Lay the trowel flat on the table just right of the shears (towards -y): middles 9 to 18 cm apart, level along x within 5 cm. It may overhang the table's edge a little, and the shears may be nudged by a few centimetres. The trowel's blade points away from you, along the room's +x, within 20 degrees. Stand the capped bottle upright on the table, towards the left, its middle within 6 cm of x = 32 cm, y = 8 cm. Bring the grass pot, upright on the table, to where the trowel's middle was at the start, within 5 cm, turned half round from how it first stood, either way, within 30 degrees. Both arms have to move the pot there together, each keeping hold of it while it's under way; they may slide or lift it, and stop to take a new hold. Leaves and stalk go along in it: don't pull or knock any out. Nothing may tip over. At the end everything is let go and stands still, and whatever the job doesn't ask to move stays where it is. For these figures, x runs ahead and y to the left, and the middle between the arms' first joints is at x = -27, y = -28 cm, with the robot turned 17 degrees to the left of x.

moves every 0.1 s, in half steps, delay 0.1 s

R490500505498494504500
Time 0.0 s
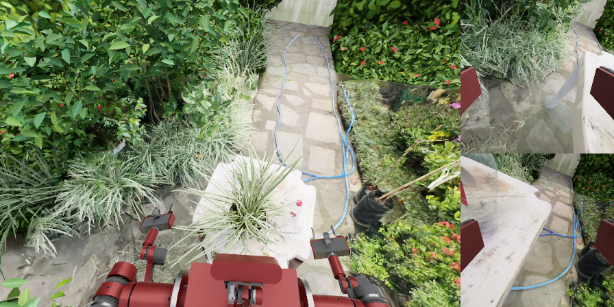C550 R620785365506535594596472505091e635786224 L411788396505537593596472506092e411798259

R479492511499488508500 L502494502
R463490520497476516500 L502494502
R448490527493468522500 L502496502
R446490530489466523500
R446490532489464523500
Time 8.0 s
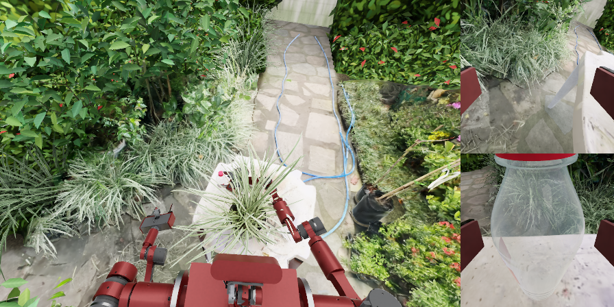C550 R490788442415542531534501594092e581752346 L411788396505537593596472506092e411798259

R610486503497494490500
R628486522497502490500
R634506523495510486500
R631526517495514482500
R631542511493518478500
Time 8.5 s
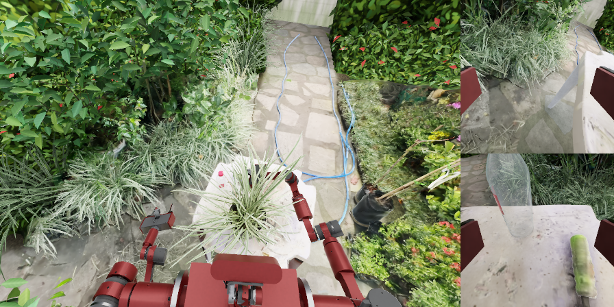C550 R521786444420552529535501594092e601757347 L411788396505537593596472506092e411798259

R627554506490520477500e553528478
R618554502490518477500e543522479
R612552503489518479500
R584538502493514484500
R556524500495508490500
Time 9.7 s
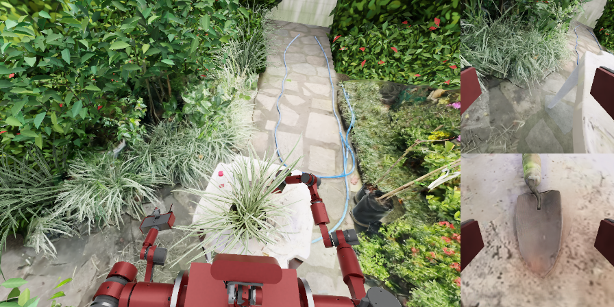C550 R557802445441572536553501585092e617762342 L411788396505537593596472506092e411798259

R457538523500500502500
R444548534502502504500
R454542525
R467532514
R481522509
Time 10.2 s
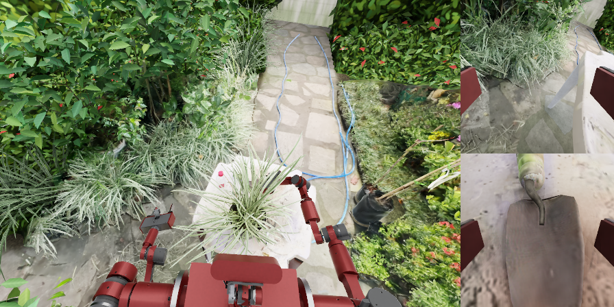C550 R547813451440571537554501584092e607759346 L411788396505537593596472506092e411798259

R490520505
R496510502
hold
hold
hold
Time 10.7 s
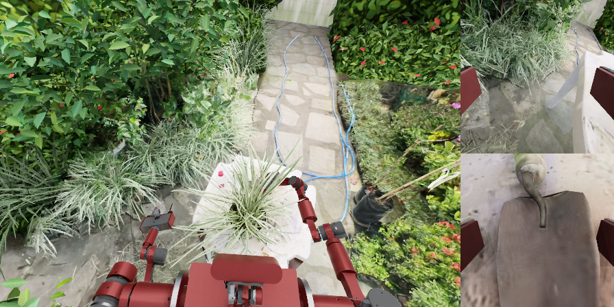C550 R545816452440571537554501584092e604757347 L411788396505537593596472506092e411798259

R500500500500500500460 L500500500500500500460
R500500500500500500460 L500500500500500500460
R500500500500500500460 L500500500500500500482
R500500502500500500460 L500500500500500500494
R500500500500500500460
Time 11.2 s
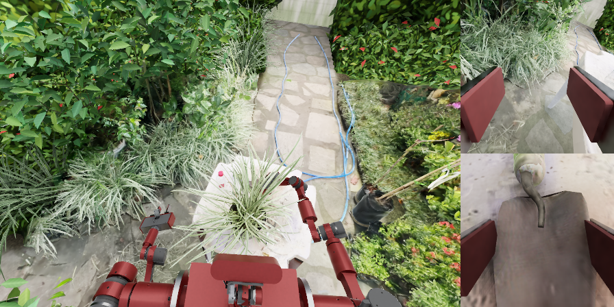C550 R545816452440571537554501584066e604757347 L411788396505537593596472506051e410798259

R500500500500500500460
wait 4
R502486498 L482494501502502500500
R504472498 L464486502504506502500
R525452484500492500490 L442478504506508502500
R544438467500484500490 L426472507508510501500
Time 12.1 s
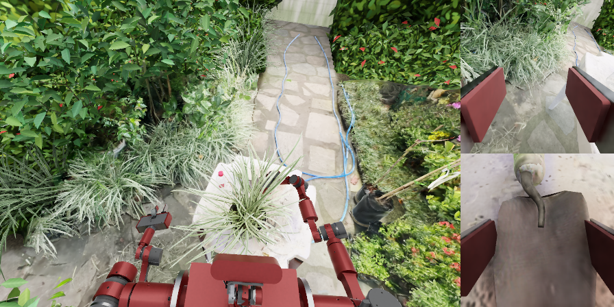C550 R546812451439571536552501585066e606757346 L405786397507535593596473503050e400797259

R577456447500474500490 L420468507510512503500
R600478429500464500490 L420468505510512503500
R607488423500460500490 L422466503508512503500
R609490423500460500490e557496490 L426464503506512504500
R607490425500462500490e550490495 L434454502502516504500
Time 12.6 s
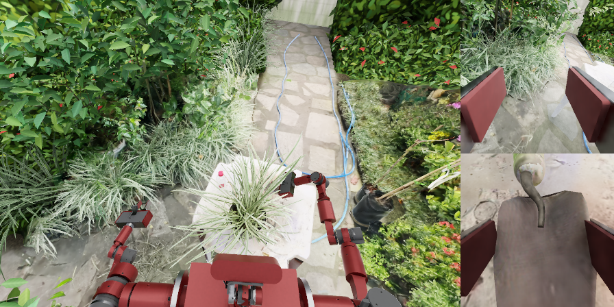C550 R568803434431571516524501597066e624759344 L384777399517526595596475490050e362782256

R605492423498460500490 L440444498498518506500e340358499
R597492413498456500490 L461434493491520511500
R590492406500452500490 L483426489483522513500
R573496395500448500490 L511424485475520518500
R557498386498444500490 L535432482471518518500
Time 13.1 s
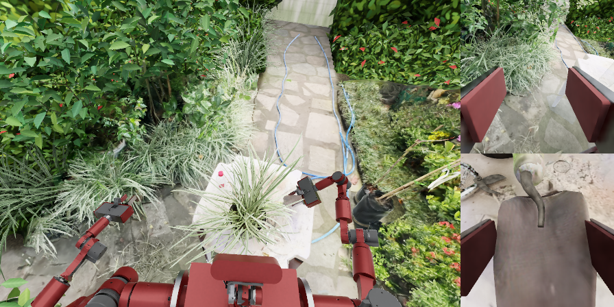C550 R593800410430570486480500598066e637755342 L373759397530536588595481476050e325744259

R543502391498442500490 L545440479471516518500
R531506396498442500490 L555434482473514518500
R520514412500442500490 L559438482471512518500
R510522433500442500490e469504510 L561440482471510518500
R499534450498446498490e453502517 L561438482473510520500
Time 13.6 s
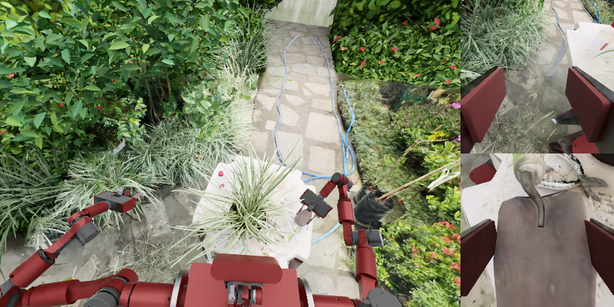C550 R602802383449570451430500572066e639756341 L385742392532564570594488468050e315714281

R490542463500450498490 L559438482475508520500
R492542476500468498490 L561438482473508520500
R497540488498486500490 L559440482473508520500
R498534496 L547452485479506515500
R498526500 L535464488485504511500
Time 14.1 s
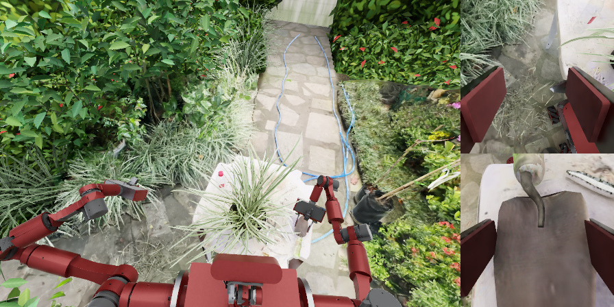C550 R601813375467570437412500547066e631756344 L401726387524584550593495463050e320683308

R500512500 L518482495492502507500
L506494500
hold
hold
R500500500500500500515 L512502501502498502500
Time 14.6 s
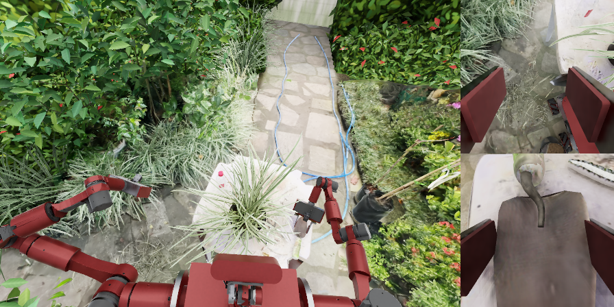C550 R601816375467570437412500547066e629756345 L405723386521587545592497462050e325672313

R500500500500500500515 L526502502504496504500
R500500500500500500508 L553504507507494508500
L573504509507492510500
R500490502 L591506510509492515500
R502480504 L599508510511490517500
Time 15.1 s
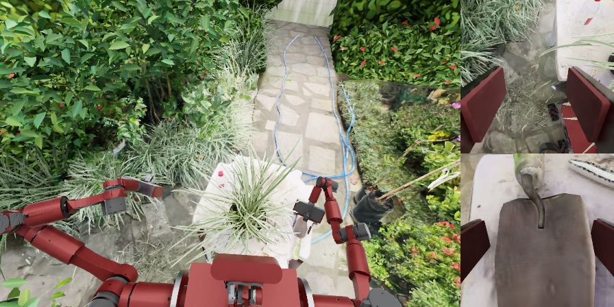C550 R601815375467570436411500546081e630757344 L418723387513585551595504469050e336660323

R502458506504504502500 L605508511511492517500
R501438508506508502500 L605508511509492517500
R494446502518524505500 L603508509509490519500
R488456497531538510500 L603508509509490519500
R489472489535542508500 L605510507507492518500
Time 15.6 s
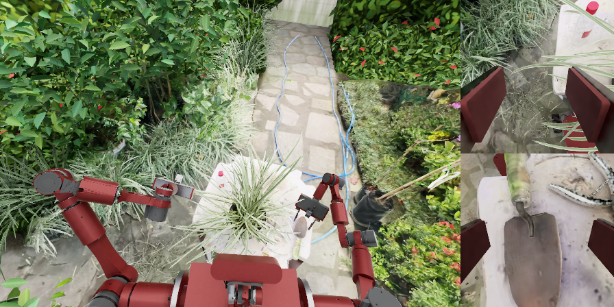C550 R600802377457575449418493557081e637761338 L445725390494581559596521481050e377637340

R485482489534544506500 L605510505507494518500
R483488487532544504500 L606514499505498518500
R481488489532546500500e506566401 L606516497503498516500
R471476492526548498500e487556419 L602520489499502512500
R462466497520552499500 L601524483497506512500e614526500
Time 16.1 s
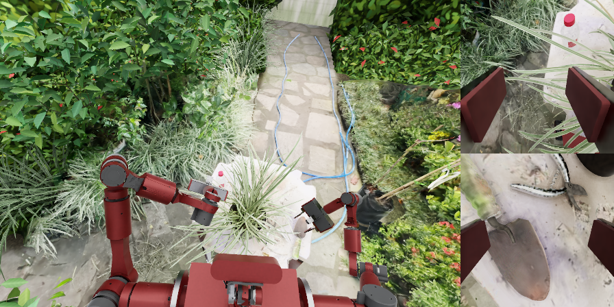C550 R595796375444583496450469581081e644778315 L474728391480576562592535486050e421632344

R440440506502544504500 L601526479497508510500
R425416515485536513500 L599528475495512508500
R422408527469522522500 L594532468491516509500
R422408531460508529500 L594534462488520507500
R418410537458508531500 L589538456488524505500
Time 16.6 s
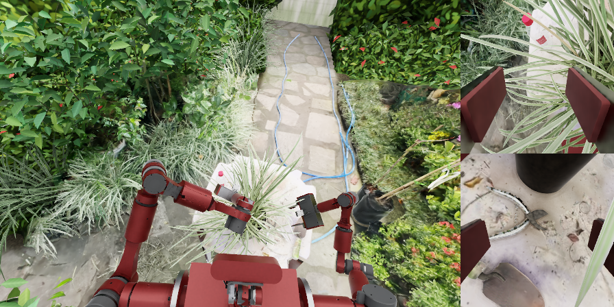C550 R578777379437577506484479596081e630779320 L500735385480578560587542474050e447640343

R415410542458510531500 L587540452486526505500
R411422548460516525500 L585542448482528507500
R403432554461520521500 L585542444482528507500
R400452561465526510500 L582544442482530507500
R400468565468528502500 L581544445482530507500
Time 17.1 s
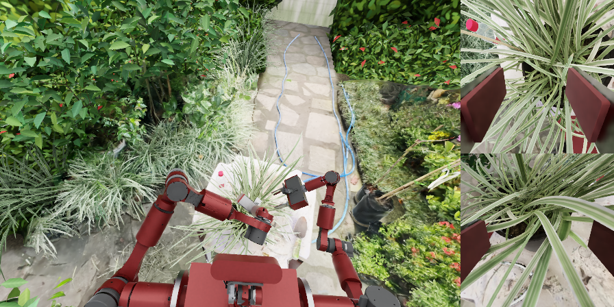C550 R555757392420560491501516599081e611766339 L524746372490585552574541447050e461650342

R404482566474526496500 L573540449484526507500
R410494564475526490500 L565536454489524509500
R435496544481518491500 L544524467492518507500
R456496531490510495500 L529518478494512504500
R479498515496506498500 L515508491496504502500
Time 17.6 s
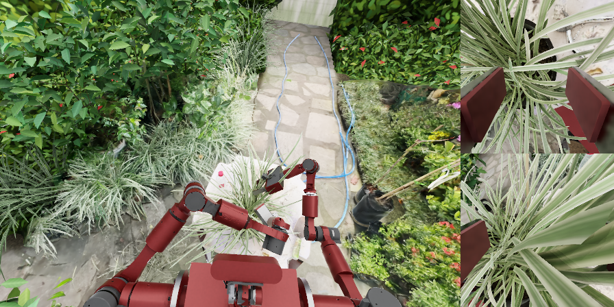C550 R533754407422562495524537590081e597755347 L540754360494590544558539428050e472660340

R494500502 L504502496
hold
hold
hold
R500518502496496496469 L500518500
R498536502492494495469 L500536502498498500500
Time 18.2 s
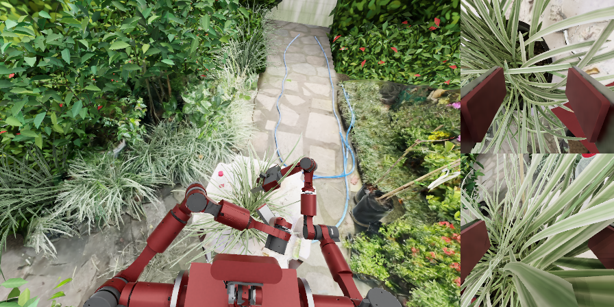C550 R531755409422563495525538589070e595754347 L541755360494590542557538427050e474662339

R498562500494496496491 L500564502
R498584498496498498500 L498586502
R497588488 L493588509
R495584478 L487582515
R495560480 L489558513
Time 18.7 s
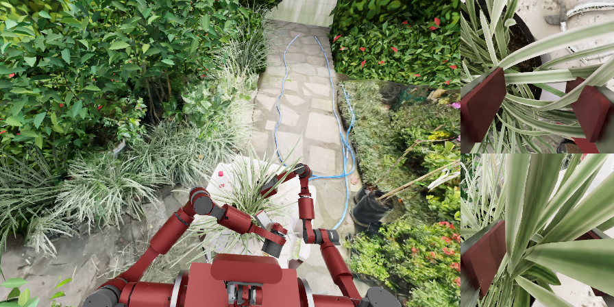C550 R530773407424564490524542588050e596759344 L540774361494591541558537427050e477671341

R497536484 L491538509
R497526488 L492526507
R497522490e487514487 L495520508
R498512496e487506493 L498512504
hold
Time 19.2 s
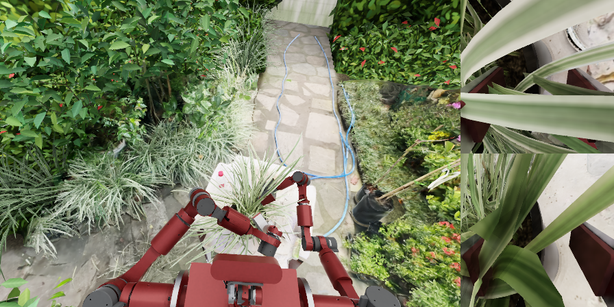C550 R530783404424564491524542588050e595766338 L538783363494591541557537427050e478675343

hold
hold
R500500500500500500460 L500500500500500500460
R500500500500500500460 L500500500500500500460
R500500500500500500474 L500500500500500500475
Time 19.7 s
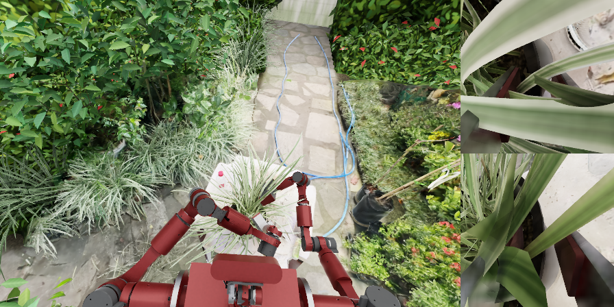C550 R530783404424564490524542588019e594766338 L538784363494591541557537427019e478676343

R500500500500500500486 L500500500500500500487
R500500500500500500487 L500500500500500500490
R500500500500500500487 L500500500500500500490
L500500500500500500490
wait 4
R500492500 L500492500
R500484500 L500484500
R504482506500504500490 L496480506500506500490
R509478513502510500490 L493478511500512500490
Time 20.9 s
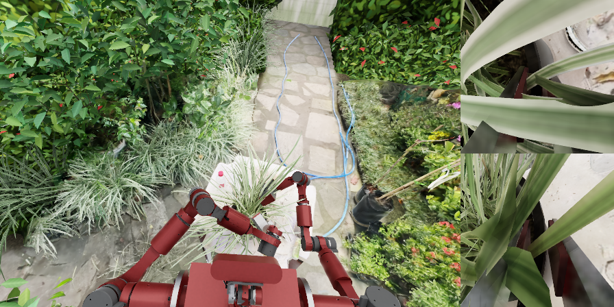C550 R530782403425565490525543587013e594766338 L538783363494591541557536427011e476675343

R516482523502520500490 L487484519500520500490
R522490531500528500490 L484490527500528502490
R528496534500536502490 L476494534500536502490
R531498538502540502490 L472498538500544500490
R532500534502542500490 L469498542500546500490
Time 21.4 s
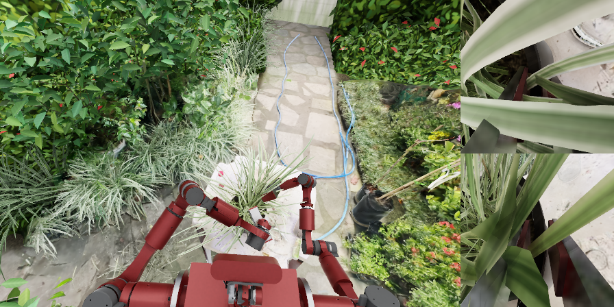C550 R536779411425565509546542578013e595770334 L534780369504591541537536414011e466670350

R532498530500544500490 L469498544500546500490
R530500524500544500490 L467498544500546500490
R525500518502544500490 L465498544502544500490
R523498515502544500490 L465498542502546500490
R521498511500544500490 L463498545500546500490e410514538
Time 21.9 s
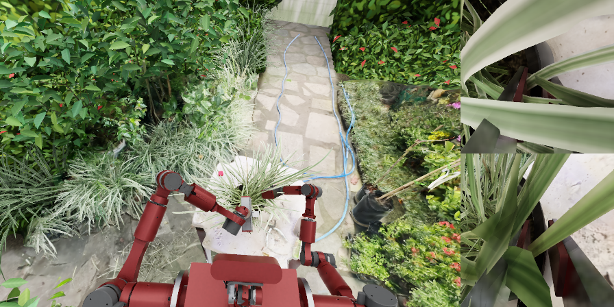C550 R544779417436566540575541551013e592778324 L525780381521591535498536407011e445669362

R518498505502544500490 L465498544500546500490
R514500501502544500490 L465498544500544500490
R510500497502544500490 L467498544500544500490
R510498493502544500490 L467498546500544500490
R507498489502544500490 L469500544500544500490
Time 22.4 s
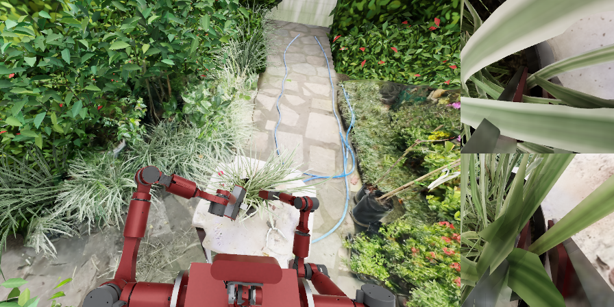C550 R548780418460566563590541514013e582784313 L515780393533592523458536417011e424673369

R501498488502542500490 L471500540500542498490
R497500488500534500490 L476502536500534498490
R497504488500530500490 L482506529500530500490
R495508492502522498490 L487510521500522500490
R496508494502512498490 L493512513500514500490
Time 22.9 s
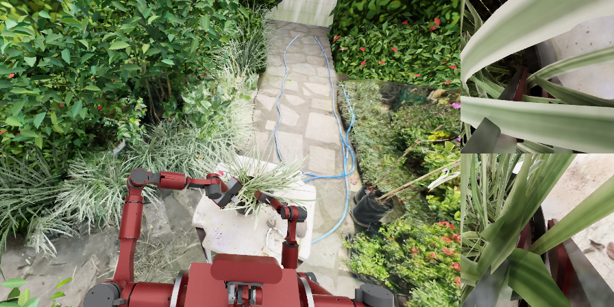C550 R549781414484566573590541483013e570784303 L509781402539591510432536436011e411684373

R500508498 L497512508500508500490
R500508500 L498510502
R500508500 L500508500
R500508500 L500508502
R500504500 L500504502
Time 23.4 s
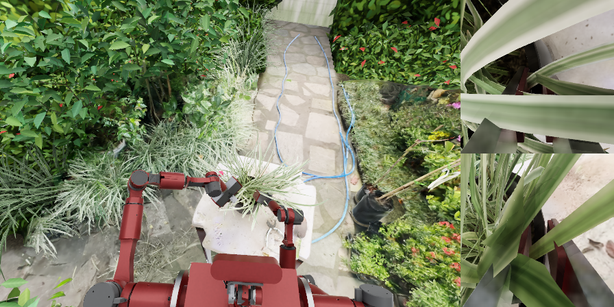C550 R549782414487565575589540480012e568785300 L508783403540591508429536439010e410688374

hold
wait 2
R498500500500500500532 L500500500500500500534
R498500500500500500532 L500500500500500500534
R500500500500500500516 L500500502500502500517
hold
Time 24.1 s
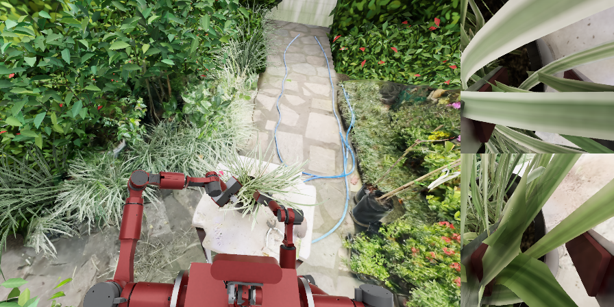C550 R549782414487565575589540480044e568785300 L509783404540591508429537440044e411688374

hold
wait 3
R500500500494498504500 L500498500504496506500
R502498500486494507500 L500498498507492514500
R502496502475486510500 L500496498512488527500
R502496502467480514500 L500496500516484537500
